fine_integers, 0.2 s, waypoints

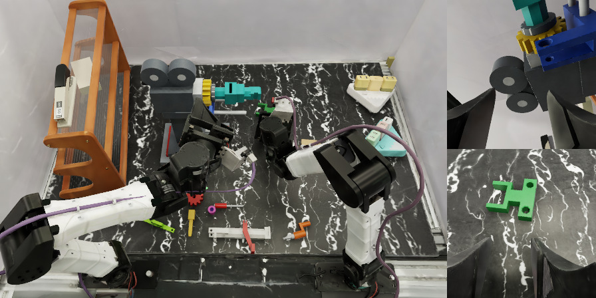R 449 -112 49, 95 -4 -32, -7 -99 -9, 45. L 311 88 294, 98 -17 -7, -1 34 -94, 58. Camera -172 -4 921, 52 4 -85, 2 -100 -4
44888,-11176,4895,-25163,1751,-18127,4531,31077,8794,29429,-8875,15097,-10553,5760

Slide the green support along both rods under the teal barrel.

45288,-11409,4993,-25279,2378,-19292,4700,31085,8804,29753,-8867,15046,-10543,5802
